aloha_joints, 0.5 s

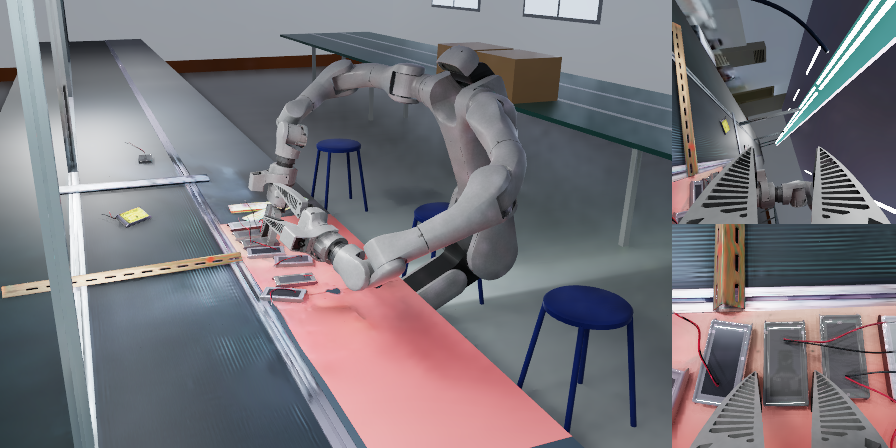R joints 29 -78 -119 -117 134 -39 -50, 469 -309 21, 25 1 -97, 0 -100 -1, 69. L joints 20 67 74 -77 -125 41 -62, 556 120 281, 34 -91 23, -29 13 95, 77. Camera 965 1688 815, -32 -88 -34, -94 34 0
[0.349, 1.173, 1.290, -1.350, -2.190, 0.713, -1.074, 0.64, 0.500, -1.368, -2.071, -2.037, 2.345, -0.676, -0.875, 0.58]

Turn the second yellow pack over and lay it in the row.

[0.350, 1.172, 1.289, -1.350, -2.189, 0.713, -1.073, 0.65, 0.507, -1.358, -2.070, -2.027, 2.344, -0.682, -0.875, 0.60]
